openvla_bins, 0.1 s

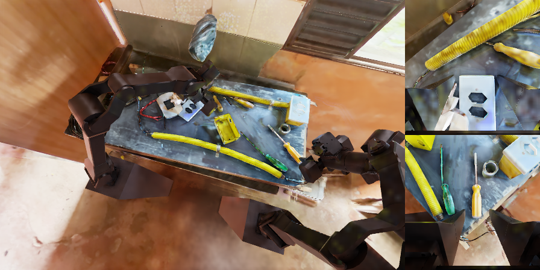R 370 73 580, -22 0 98, 83 -52 18, 46. L -17 -156 717, 12 -3 99, 73 68 -7, 81. Camera 645, 0 -34 -94

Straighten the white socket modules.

128 128 128 128 128 128 136 128 129 123 128 128 128 239
